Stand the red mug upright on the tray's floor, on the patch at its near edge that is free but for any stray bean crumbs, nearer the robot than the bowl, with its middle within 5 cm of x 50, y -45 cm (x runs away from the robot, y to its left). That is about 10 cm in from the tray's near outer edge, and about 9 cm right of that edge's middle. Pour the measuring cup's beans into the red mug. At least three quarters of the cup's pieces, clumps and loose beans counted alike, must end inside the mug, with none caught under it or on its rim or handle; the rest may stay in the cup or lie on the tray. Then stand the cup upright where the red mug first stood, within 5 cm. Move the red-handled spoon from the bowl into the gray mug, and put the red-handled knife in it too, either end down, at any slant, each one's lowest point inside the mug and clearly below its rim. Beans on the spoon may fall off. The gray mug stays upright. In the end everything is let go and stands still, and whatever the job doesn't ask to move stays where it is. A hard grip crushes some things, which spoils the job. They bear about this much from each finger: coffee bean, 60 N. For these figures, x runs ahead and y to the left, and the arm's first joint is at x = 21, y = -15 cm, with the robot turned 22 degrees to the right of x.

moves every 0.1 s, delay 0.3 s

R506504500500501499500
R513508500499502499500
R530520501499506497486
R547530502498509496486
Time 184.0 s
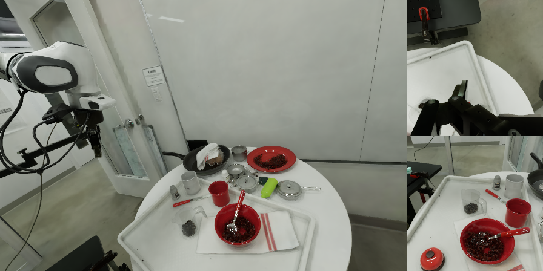C523 R390547379473596500449485585084e353453276

R564542502497512495474
R574549503496514495483
R580553504496516494476
R581555505495516494484
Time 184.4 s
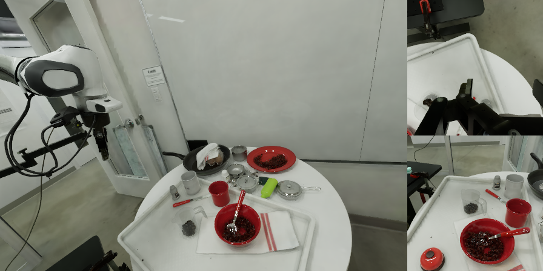C523 R398552379475597501452487587070e356453279

R582554507496516494492
R582552510496516494500
R583552511497517494500
R584552511497517494500
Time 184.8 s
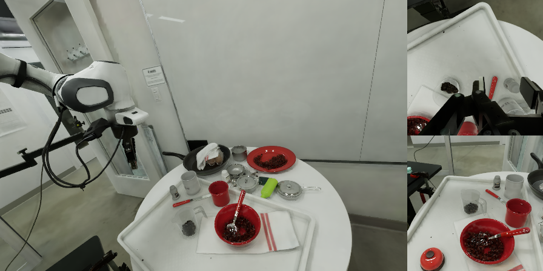C523 R420567377482598501465492593045e366453290

R585553511497517494500
R585553511497517494500
R586554511498517494500
R586555511498516494500
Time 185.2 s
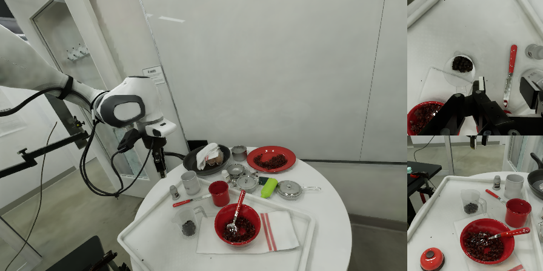C523 R443582378488599501480497598045e382456301

R581551510498515494500
R576547510498514494500
R560536510499511495500
R546527510499509496500
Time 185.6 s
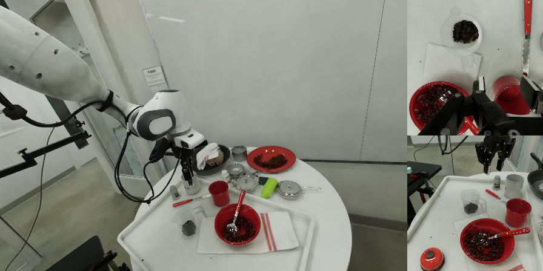C523 R466597378494600501496499600045e397465311

R530515509500505497500
R519506507500503498500
R512500505
R509498503
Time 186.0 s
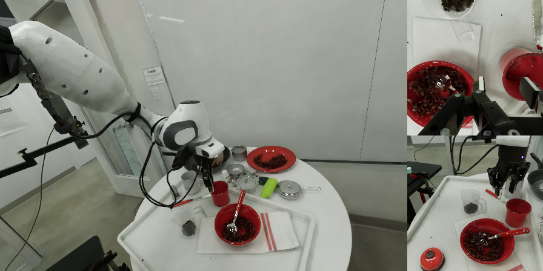C523 R481609379498600500506500600045e408474318

R507498502
R506499501
R505500501
R504500500
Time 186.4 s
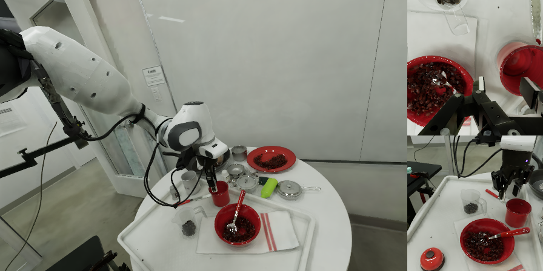C523 R484610380499600501507500600045e410476319

R502501500
hold
hold
hold
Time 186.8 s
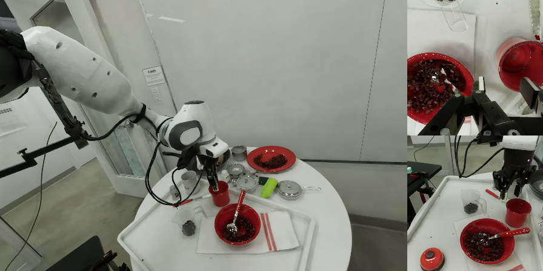C523 R485609380500600500508500600045e410477319

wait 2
R498504500
R498509501
R497523504
R497535507
R498544509
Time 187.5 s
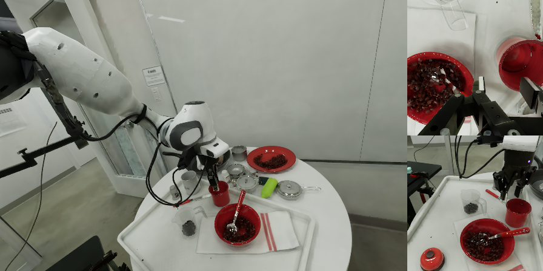C523 R486610380500600500508500600045e411477320

R500550510
R501545509
R502539507
R503526507
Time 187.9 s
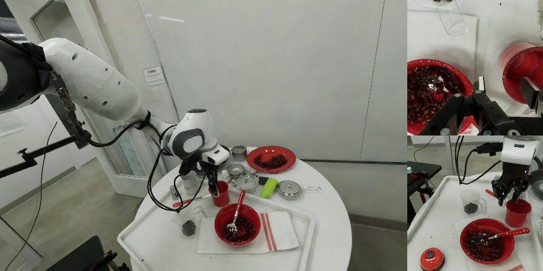C523 R484619380499600499508501600045e413481322

R504516506
R503507506
R503502506
R502498505501500498460
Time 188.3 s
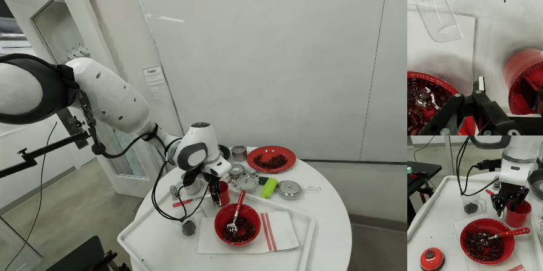C523 R484630381498600499508501600045e417488326

R501497504501500498460
R501497504501500499460
R500498503501500499466
R500498502501500499475
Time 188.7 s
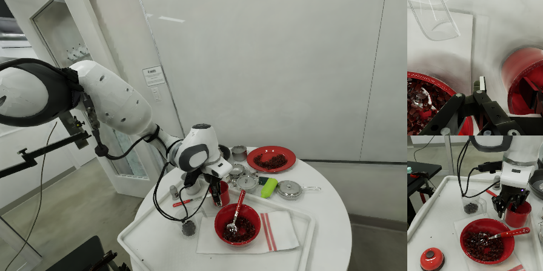C523 R484631382499600499508501600038e417489326

R499498502501500499484
R499499502501500499491
R499499501500500499492
R499499501500500499492
